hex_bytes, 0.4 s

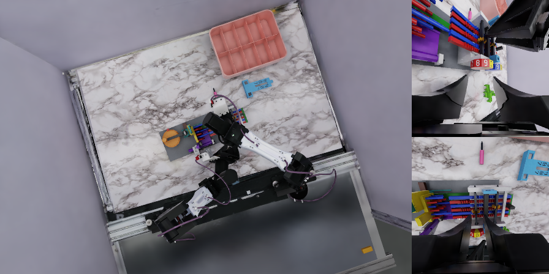R 75 1336 131, -10 88 47, 93 -9 37, 29. L 101 1375 34, 7 32 95, 56 -79 23, 57. Camera 1462, 0 100 5, 100 0 0

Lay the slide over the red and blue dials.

7FA7FF7FF806808800AE18028098048008008005CB
